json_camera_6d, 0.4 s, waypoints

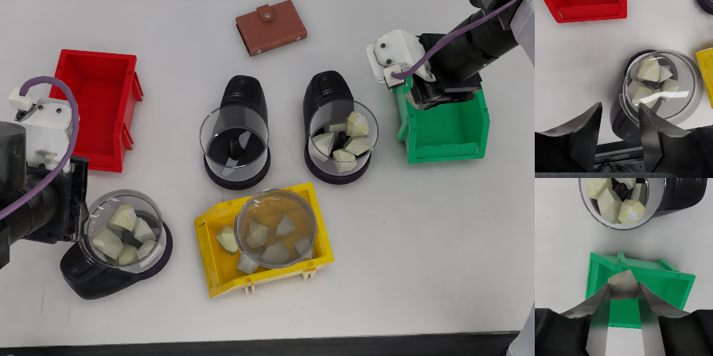R 207 -113 794, -48 35 80, -28 -93 24, 30. L -250 36 733, 10 -24 97, 99 16 -6, 40. Camera 868, 0 -36 -93
{"right": {"position": [0.207, -0.113, 0.794], "rotation": [-0.831, 0.109, -0.546, -0.279, -0.930, 0.240], "gripper": 0.030}, "left": {"position": [-0.250, 0.036, 0.733], "rotation": [0.139, -0.957, -0.254, 0.985, 0.160, -0.064], "gripper": 0.040}}

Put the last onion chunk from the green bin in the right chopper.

{"right": {"position": [0.102, -0.079, 0.786], "rotation": [-0.804, 0.265, -0.532, -0.421, -0.885, 0.196], "gripper": 0.025}, "left": {"position": [-0.249, 0.036, 0.733], "rotation": [0.136, -0.958, -0.254, 0.985, 0.158, -0.067], "gripper": 0.040}}
